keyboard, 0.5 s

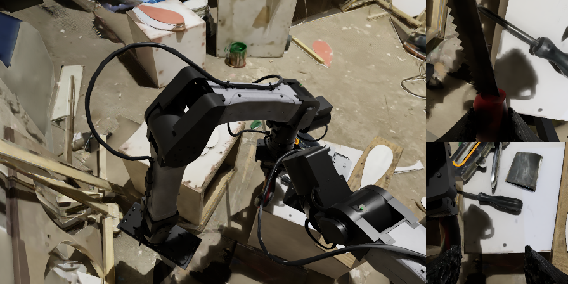R 205 540 260, 17 79 59, 90 12 -43, 50. L 153 624 350, -2 99 -11, 98 0 -19, 25. Camera 704, 0 81 58, 100 0 0

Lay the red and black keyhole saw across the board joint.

R> d55 f3 s1 k2 q4 l1 L> d12 s10 e9 x25
